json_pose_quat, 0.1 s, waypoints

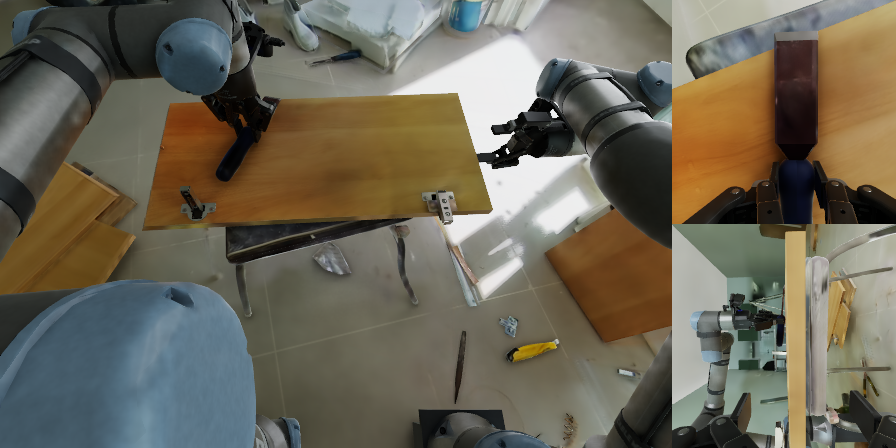R 571 -313 469, -11 99 -1, -1 -1 -100, 87. L 574 169 496, -1 0 -100, -29 -96 0, 34. Camera 104 2 1027, 45 -1 -89, 0 -100 1
{"right": {"position": [0.571, -0.313, 0.469], "rotation": [0.704, -0.708, -0.036, 0.040], "gripper": 0.087}, "left": {"position": [0.574, 0.169, 0.496], "rotation": [0.001, -0.989, 0.147, 0.003], "gripper": 0.034}}

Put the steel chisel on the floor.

{"right": {"position": [0.571, -0.312, 0.469], "rotation": [0.706, -0.706, -0.036, 0.039]}, "left": {"position": [0.574, 0.169, 0.524], "rotation": [0.003, -0.989, 0.147, 0.000], "gripper": 0.000}}
